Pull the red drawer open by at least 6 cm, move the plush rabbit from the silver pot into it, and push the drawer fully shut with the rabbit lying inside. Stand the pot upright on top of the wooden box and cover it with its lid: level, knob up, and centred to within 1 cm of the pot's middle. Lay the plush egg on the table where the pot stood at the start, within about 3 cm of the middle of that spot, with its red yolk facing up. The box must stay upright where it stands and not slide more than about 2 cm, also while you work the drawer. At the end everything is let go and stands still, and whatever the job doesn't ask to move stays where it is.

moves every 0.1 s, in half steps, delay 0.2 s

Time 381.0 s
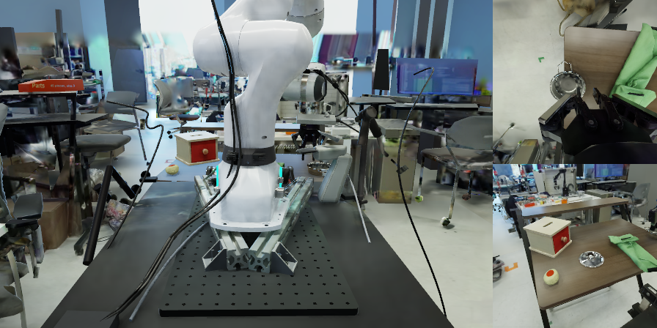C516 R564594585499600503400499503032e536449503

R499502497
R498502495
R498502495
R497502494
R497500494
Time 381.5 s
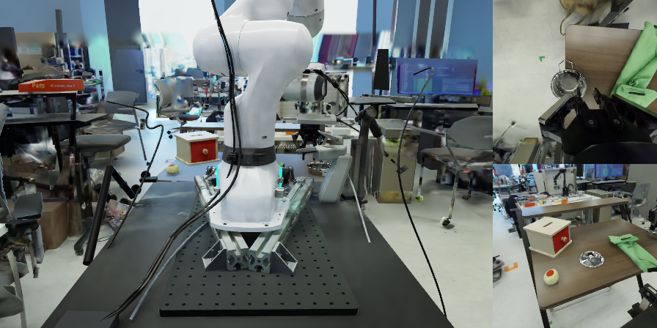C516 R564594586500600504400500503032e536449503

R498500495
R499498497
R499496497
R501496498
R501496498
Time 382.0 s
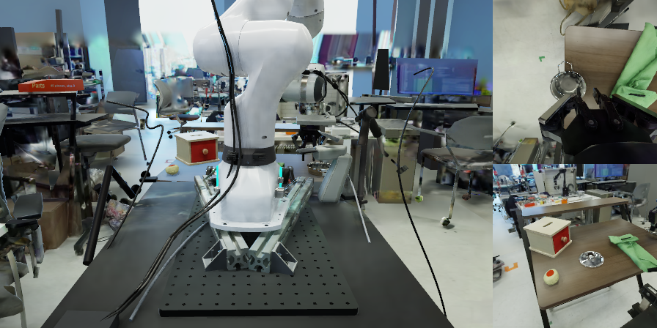C516 R564595585500600504400500503032e536450503

R501496498
R501496498
R500496500
R500496500
R500496500
R500496500
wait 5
R497516496
R497528496
R498530499
R500536504
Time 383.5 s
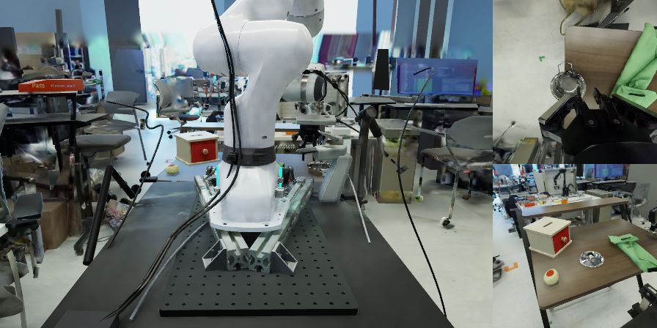C516 R564595585500600504400500503032e536449503

R502540508
R503542511
R503542511
R504538514
R506536515
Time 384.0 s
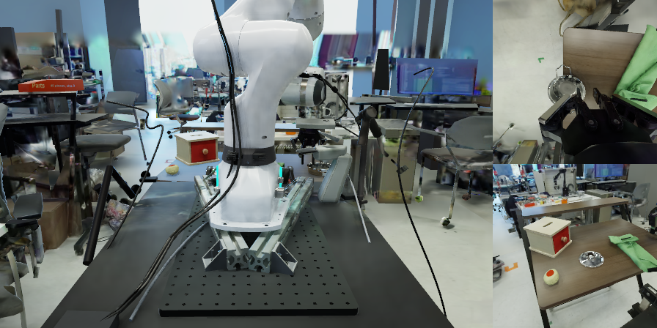C516 R563598583500600503400500503032e537451504

R506536517
R508534518
R507528520
R509524521
R509520521
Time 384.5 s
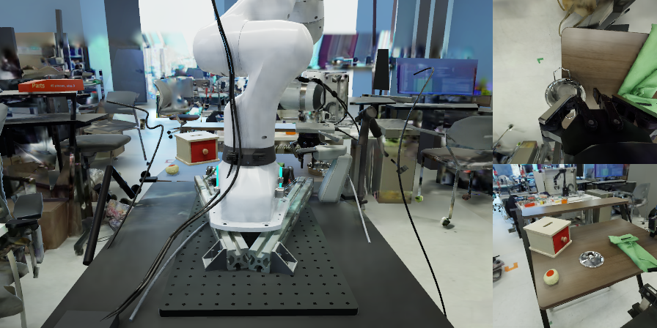C516 R562602583499600503400499503032e537453505

R509518521
R507518520504500497468
R506518517503500499468
R505516512501500498470
R502508508500500500480
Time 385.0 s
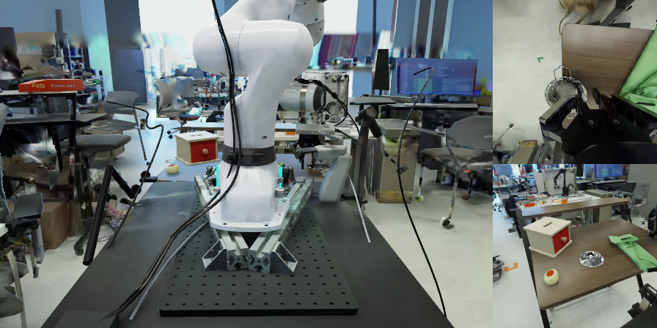C516 R563603584500600504400500503025e537454506

R500502504500500500490
R497502496498500499492
R496502495498500499492
R496502495498500499492
R496502495
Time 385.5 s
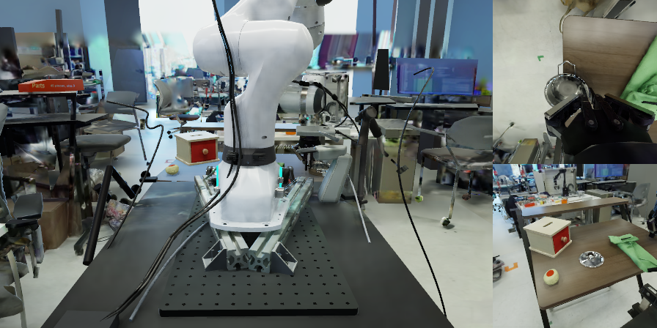C516 R564604586501600505400500503008e538456507

R496502495
R497502494
R498502495
R498502495
R498502495
R498502495
R498502495
R498502495
R498502495
R498502495
R498502495
R496470495
R496438495
R481388501
R467338507
R425334520502496501492
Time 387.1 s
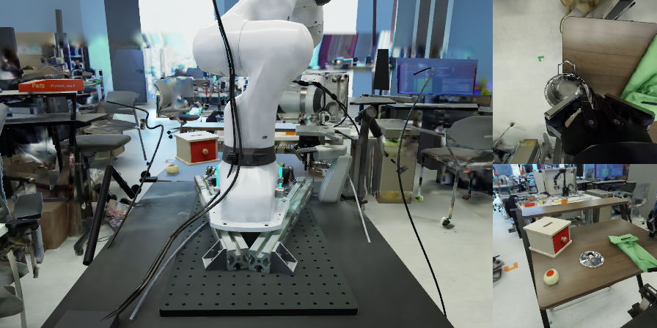C516 R564603586501600504400501503008e536454507

R384354527502494501492
R345402533501490503492
R325446540501486503492
R323462543500484500492
R332464546500482500492
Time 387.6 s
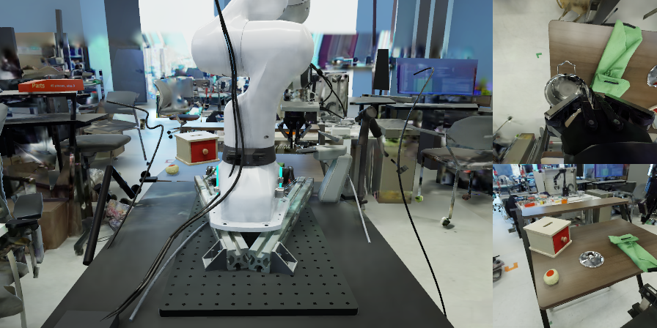C516 R550584592501600504400501500008e529444501

R346454551501482498492
R355448559503482499492
R361446565503482499492
R360448566502482501492
R358452570500482500492
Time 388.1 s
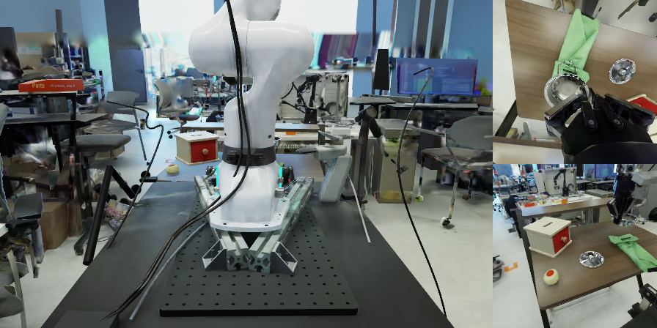C516 R512580600500600504401500486008e515443504

R354454572500480500492
R353456576500480500492
R350458577502480501492
R352458578502482501492
R352460578502482501492
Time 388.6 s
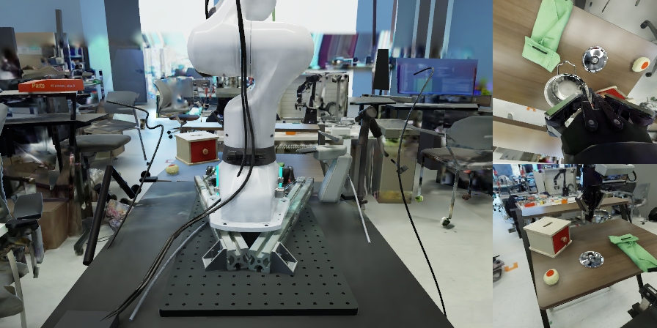C516 R483573609499600503404500474008e505447507

R354462577502482501492
R358466579502484501492
R374474574502486501492
R392480570502488501492
R418486562501492503492
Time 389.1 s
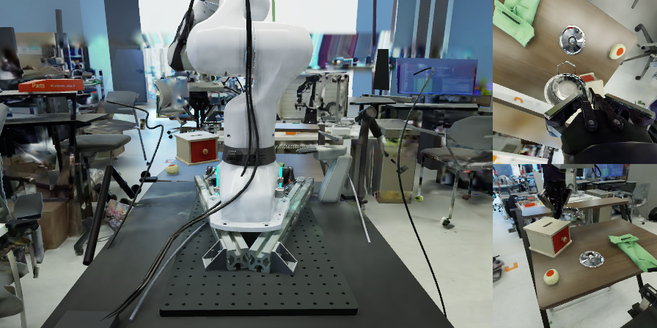C516 R457569617500600503407501463008e495455512

R438488555
R458490547
R470492541
R490506531
R504520521
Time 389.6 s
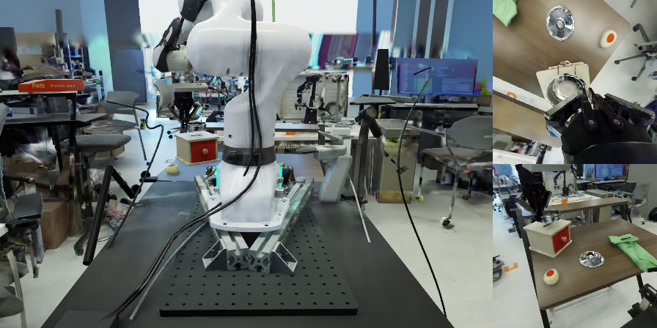C516 R440570623500600503409501458008e487469517

R509520517
R510514519
R505504524507500504492
R503502523507500504492
R503502520504500505492
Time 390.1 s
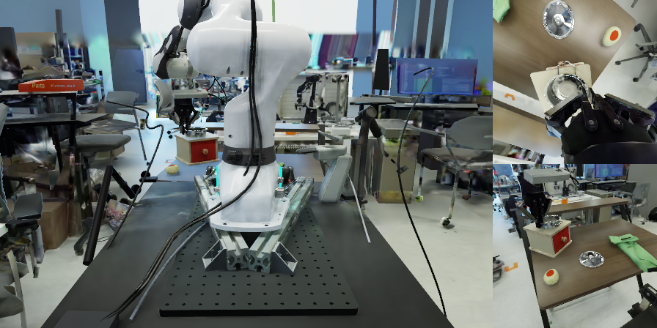C516 R440577624500600502409501458008e486473518

R504502518
R505502516
R505502516
R505502516
R505502516
R505502516
R505502516
R505502516504500505518
R505500516504500505518
R505502516504500505518
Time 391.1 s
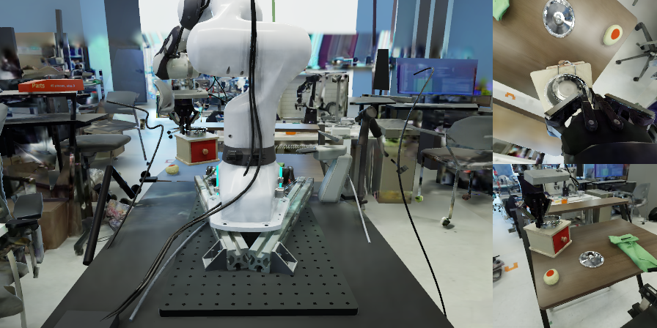C516 R440577624500600502409501458008e486474518

R501496514503498504509
R499486511
R493482508
R493484505
R493488501
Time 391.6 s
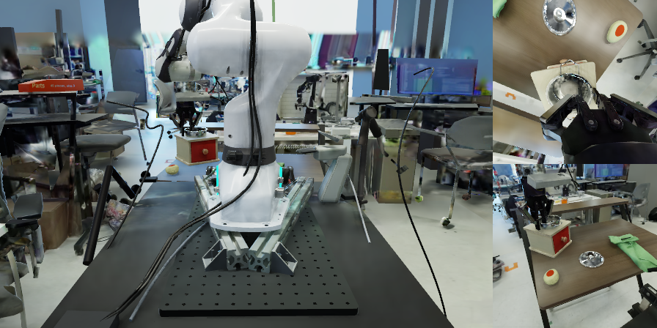C516 R441579626499600504409501459026e487475519

R497494498
R500496496
R501498494
R504470493
R505440491
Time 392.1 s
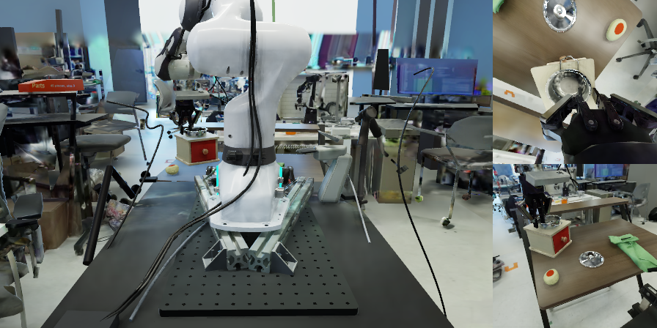C516 R440577627498600505410501457026e487474519

R523408471
R541388452498502499500
R576424412497506498505
R607468374494508499505
R628502347494512499509
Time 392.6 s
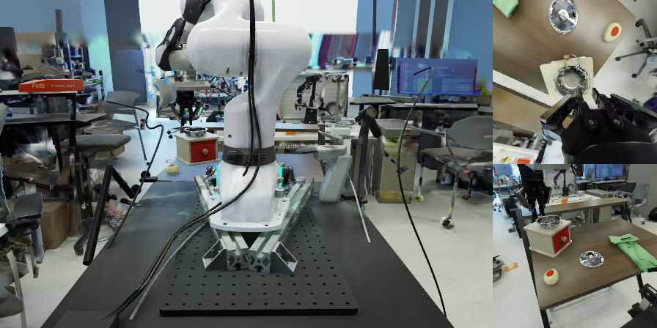C516 R442566627498600506410501457026e489468516

R641518329494514499505
R639532323496516500507
R634540325496518500500
R617558343498518499500
R600572361498518499500
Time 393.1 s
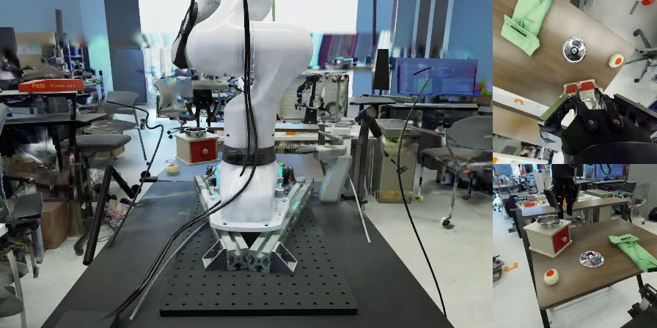C516 R464568607499600502407500463038e499448507

R569582396500516500500
R545586427500516500500
R516586463502514501500
R496588491502514501500
R486578504504512500500
